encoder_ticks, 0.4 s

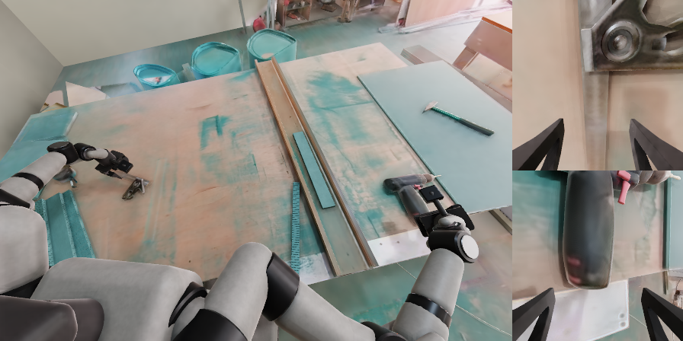R joints 35 67 52 -86 8 24 -48, 291 -722 73, 49 -29 -82, 21 -87 44, 72. L joints -35 60 -32 -62 -30 -31 -67, 444 480 44, 0 1 -100, -96 29 0, 53. Camera 41 -221 733, 53 12 -84, 8 -99 -9
2451,2815,2638,1066,2142,2317,1499,72,1651,2726,1683,1338,1711,1699,1291,53

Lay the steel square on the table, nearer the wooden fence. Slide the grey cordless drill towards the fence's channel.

2402,2808,2570,1107,2147,2292,1539,74,1668,2695,1704,1370,1676,1682,1309,55
